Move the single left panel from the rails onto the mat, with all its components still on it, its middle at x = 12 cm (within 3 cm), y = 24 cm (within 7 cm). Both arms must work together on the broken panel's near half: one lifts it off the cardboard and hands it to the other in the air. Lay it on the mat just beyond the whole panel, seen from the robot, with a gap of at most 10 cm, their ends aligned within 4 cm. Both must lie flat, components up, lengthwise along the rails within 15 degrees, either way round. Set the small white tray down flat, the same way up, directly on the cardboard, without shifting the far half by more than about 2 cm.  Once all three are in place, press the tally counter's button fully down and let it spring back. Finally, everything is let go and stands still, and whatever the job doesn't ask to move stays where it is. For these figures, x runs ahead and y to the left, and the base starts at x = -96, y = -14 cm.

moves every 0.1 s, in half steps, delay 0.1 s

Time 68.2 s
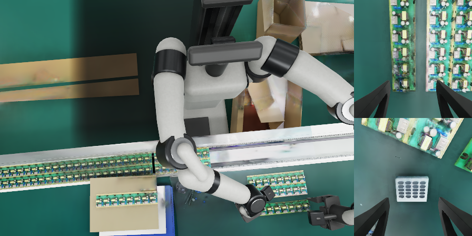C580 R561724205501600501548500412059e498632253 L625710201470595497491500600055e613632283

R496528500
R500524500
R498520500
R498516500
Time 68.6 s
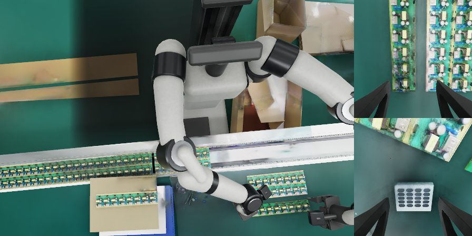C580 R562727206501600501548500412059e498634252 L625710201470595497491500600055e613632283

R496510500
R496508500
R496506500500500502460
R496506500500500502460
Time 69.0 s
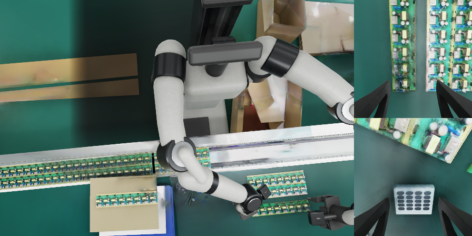C580 R562728205501600501548500412047e499635252 L625710201470595497491500600055e613632283

R496506500500500502460
R498506500500500500460
R498506500500500500460
R498506500500500500460
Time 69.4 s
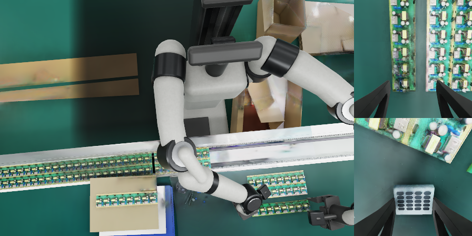C580 R562728205501600501548500412044e498634252 L625710201470595497491500600055e613632283

R498494500
R498482500
R496458500
R496438496
R495428493
R497424492
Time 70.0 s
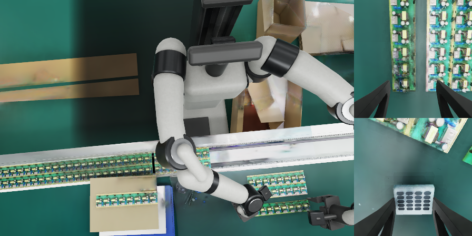C580 R559719204499600500547500412044e497630254 L625710201470595497491500600055e613632283

R495426491
R493428489
R497452494
R502476498
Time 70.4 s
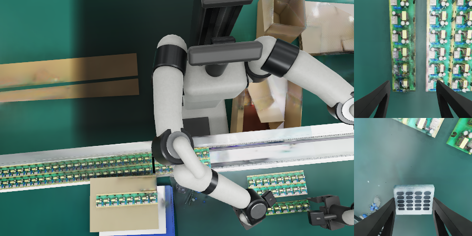C580 R558709202500600499547500412044e496625256 L625710201470595497491500600055e613632283

R506490505
R505490507
R505492507
R506492505
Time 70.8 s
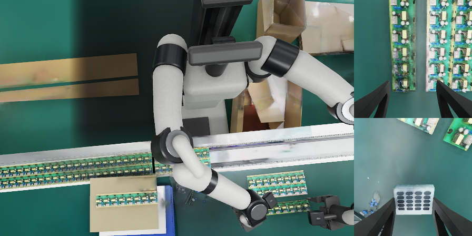C580 R558709202500600499547500412044e496625257 L625710201470595497491500600055e613632283

R504494502
R502494502
hold
hold
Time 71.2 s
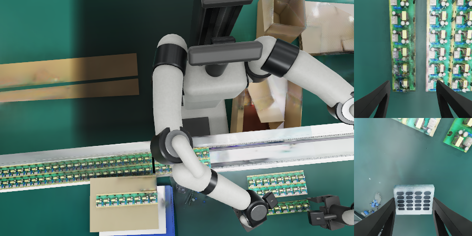C580 R558708202500600500547500412044e495624257 L625710201470595497491500600055e613632283

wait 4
R489500491e494500499
R453496470498502500490e472500499
R399494439496506498490e440500500
R341494417494510497490e409500504
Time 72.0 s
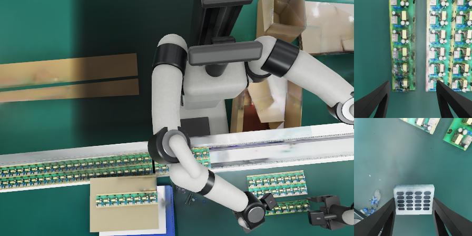C580 R553706198503600500548498412044e489624258 L626710201470595497491500600055e613632283

R293500416496514500490e390502514
R259510433498516502490e379506523
R247514455500516502490e378508536
R242518483502514504490e385508547
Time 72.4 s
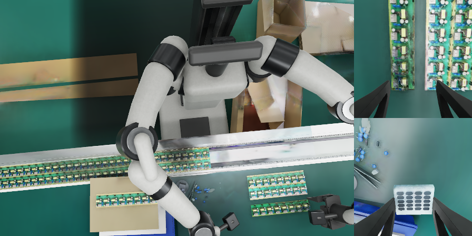C580 R512705184504600496542495410044e470624262 L626710202470595497490500600055e613632283

R260524513506514505490e398510552
R292524530506512505490e417510552
R338520535506510505490e437508544
R399518528504506504490e463506529
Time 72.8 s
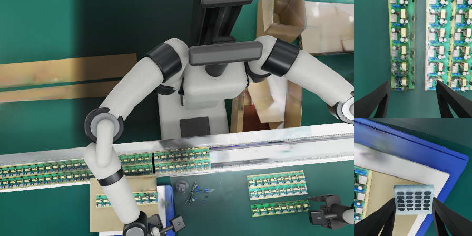C580 R470708189502600499535498406044e453625271 L626710201470595497491500600055e613632283

R456512514e487504511
R487510505
R496508502
R496508502
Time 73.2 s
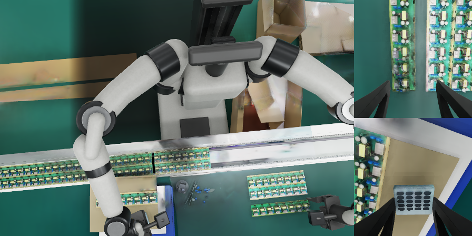C580 R466708190501600499534499406044e450625274 L625710201470595497491500600055e613632283

R496508500
R496508502
R498508502
R498506500
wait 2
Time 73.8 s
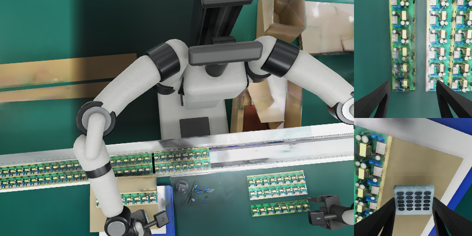C580 R466709190501600500535500406044e450625273 L625710201470595497491500600055e613632283

hold
hold
R500510500
R500520500
R500528502
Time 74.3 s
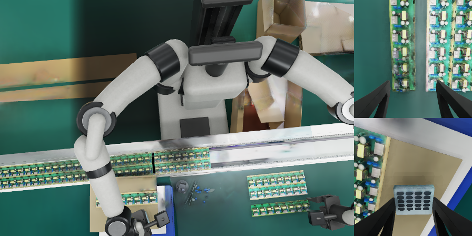C580 R466711190501600499535499406044e450626273 L625710201470595497491500600055e613632283

R500528502
R498522500
R498520500
R496514500
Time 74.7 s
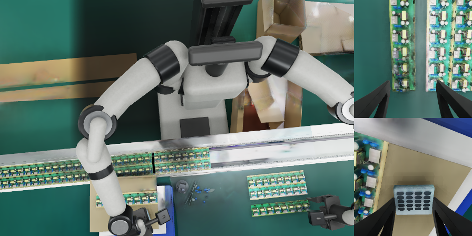C580 R467716190501600500536499407044e450627272 L625710201470595497491500600055e613632283

R496510500
R496504498
R496504498
R496504498500502500514
